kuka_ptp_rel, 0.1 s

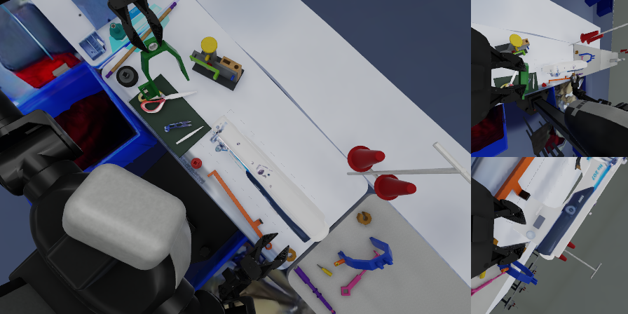R joints -136 -135 -158 -84 16 -43 -61, 219 -352 78, 100 -3 0, -3 -85 52, 54. L joints 19 99 17 -97 50 -3 -90, 351 331 356, -21 -66 -72, -97 23 8, 32. Camera 263 -78 1104, 5 5 -100, 71 -70 0

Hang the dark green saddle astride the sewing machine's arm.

R: PTP_REL {A1 0.04, A2 -0.02, A3 -0.09, A4 -0.03, A5 0.02, A6 0.00, A7 -0.01}
R: GRIP(54.7)
L: PTP_REL {A1 -2.83, A2 -1.99, A3 0.29, A4 -3.97, A5 0.38, A6 4.85, A7 0.33}
L: GRIP(0.0)
